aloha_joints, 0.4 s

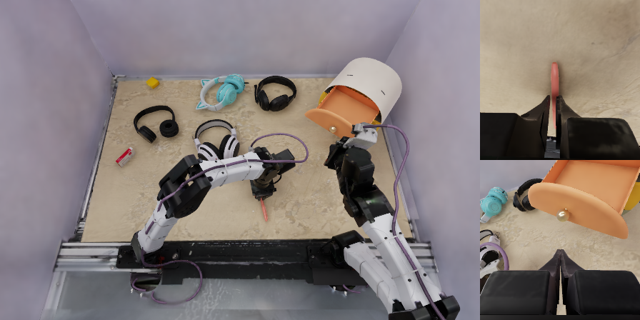R joints 17 39 37 -16 21 20, 282 -267 228, 95 -8 -31, -15 -97 -21, 0. L joints -60 125 96 -57 -10 -71, 204 -61 15, 16 3 -99, 18 -98 0, 9. Camera -150 6 984, 46 1 -89, 0 -100 -1
[-1.046, 2.185, 1.671, -0.994, -0.173, -1.232, 0.10, 0.304, 0.684, 0.643, -0.279, 0.360, 0.343, 0.00]

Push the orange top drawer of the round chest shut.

[-1.046, 2.194, 1.677, -1.006, -0.178, -1.234, 0.00, 0.252, 0.740, 0.590, -0.140, 0.438, 0.307, 0.00]
